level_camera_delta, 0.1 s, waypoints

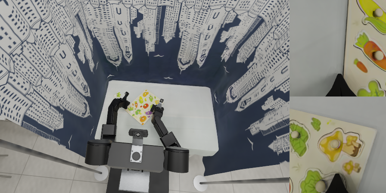R 124 1276 612, 3 72 70, 92 25 -30, 0. L -126 1281 640, 48 80 35, 79 -22 -58, 0. Camera 1294, 1 87 49, 100 -1 0

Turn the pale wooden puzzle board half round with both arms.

R498501500499500500500 L499502500499501501500
